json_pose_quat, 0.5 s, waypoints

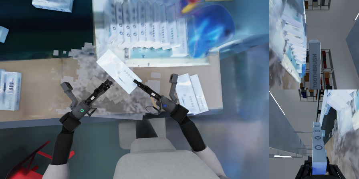R 324 51 135, 61 79 0, 0 0 -100, 29. L 327 186 135, 67 -74 0, 1 0 100, 53. Camera 277 63 701, 2 0 -100, -5 -100 0
{"right": {"position": [0.324, 0.051, 0.135], "rotation": [0.669, -0.669, 0.229, -0.228], "gripper": 0.029}, "left": {"position": [0.327, 0.186, 0.135], "rotation": [0.660, 0.660, 0.256, 0.250], "gripper": 0.053}}

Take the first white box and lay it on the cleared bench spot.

{"right": {"position": [0.325, 0.051, 0.135], "rotation": [0.669, -0.670, 0.228, -0.228], "gripper": 0.014}, "left": {"position": [0.361, 0.150, 0.135], "rotation": [0.659, 0.656, 0.260, 0.261], "gripper": 0.014}}
